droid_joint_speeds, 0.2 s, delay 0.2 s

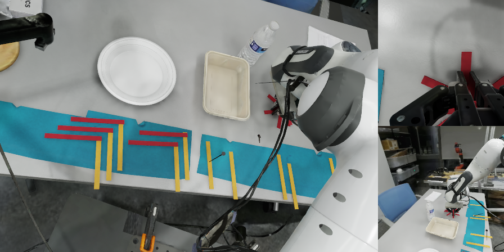R joints -9 59 -7 -86 9 146 43, 662 -180 13, 0 0 -100, 89 45 0, 11. Camera 53 246 865, 45 -17 -88, 27 -91 31

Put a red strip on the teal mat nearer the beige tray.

[0.10, -0.56, -0.04, -0.56, -0.01, 0.00, 0.12, 1.00]
